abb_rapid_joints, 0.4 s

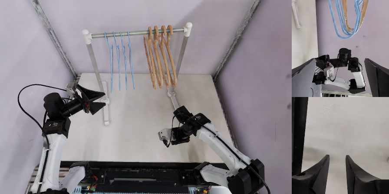R joints 30 70 58 -70 -18 -75, 172 -183 145, -3 34 -94, 96 28 7, 27. L joints 9 56 55 -11 55 -73, 277 195 367, 69 -72 -10, -2 -16 99, 83. Camera -116 -4 958, 57 0 -82, 1 -100 1
T_ROB_R: MoveAbsJ [30.3,69.9,58.1,-69.6,-18.2,-75.2], vmax, fine, tool0;
T_ROB_R: g_MoveTo 27.4;
T_ROB_L: MoveAbsJ [9.2,56.1,54.9,-11.1,55.3,-72.5], vmax, fine, tool0;
T_ROB_L: g_MoveTo 82.8;

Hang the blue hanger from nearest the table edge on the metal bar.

T_ROB_R: g_MoveTo 27.9;
T_ROB_L: MoveAbsJ [9.2,56.4,54.9,-11.7,55.7,-72.4], vmax, fine, tool0;
T_ROB_L: g_MoveTo 83.7;
